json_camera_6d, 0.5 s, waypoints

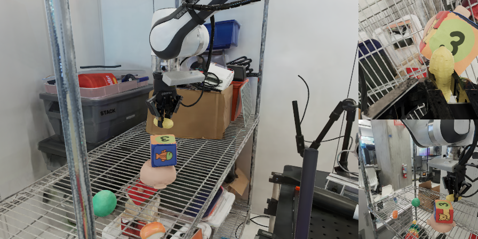R -50 10 903, -4 95 32, -75 18 -63, 24. Camera 469, 0 -95 -31
{"arm": {"position": [-0.050, 0.010, 0.903], "rotation": [0.656, 0.269, -0.705, -0.753, 0.184, -0.631], "gripper": 0.024}}

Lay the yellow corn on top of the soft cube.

{"arm": {"position": [-0.052, 0.031, 0.864], "rotation": [0.650, 0.241, -0.720, -0.760, 0.202, -0.618], "gripper": 0.000}}
